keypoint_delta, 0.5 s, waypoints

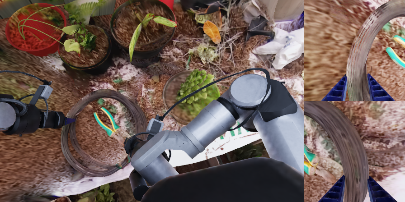R -43 788 141, -17 88 44, 89 33 -31, 37. L -301 785 232, 40 86 31, 91 -35 -22, 36. Camera 810, 0 93 36, 100 0 0

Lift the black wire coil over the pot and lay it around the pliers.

R491496504497497501483497506 L512503501501498500515496498
